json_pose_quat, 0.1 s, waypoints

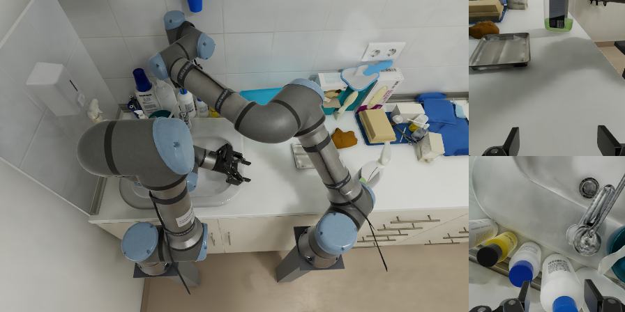R 642 185 225, 1 1 -100, -44 90 0, 56. L 303 -61 62, -8 -87 -49, -100 9 0, 78. Camera -195 12 1015, 52 -1 -85, -4 -100 -1
{"right": {"position": [0.642, 0.185, 0.225], "rotation": [0.006, -0.224, 0.975, 0.002], "gripper": 0.056}, "left": {"position": [0.303, -0.061, 0.062], "rotation": [0.374, 0.582, -0.636, 0.341], "gripper": 0.078}}

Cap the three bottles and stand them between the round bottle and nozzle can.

{"right": {"position": [0.630, 0.177, 0.230], "rotation": [-0.002, -0.231, 0.973, -0.002]}}
